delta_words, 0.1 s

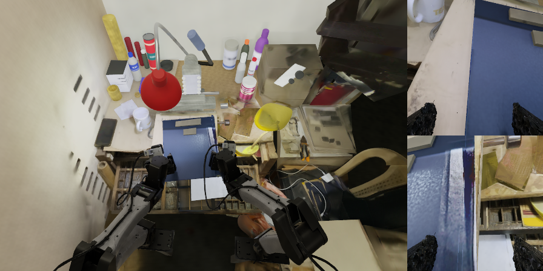R 87 833 440, -14 54 83, 98 21 3, 64. L -158 820 411, -3 52 85, 97 -19 16, 64. Camera 854, 2 84 54, 100 -2 0

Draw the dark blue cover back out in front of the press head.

R right 23 up 71 near 25 tipaway 3 tipleft 1 open 22 L left 18 up 61 near 33 tipaway 1 tipright 1 open 22
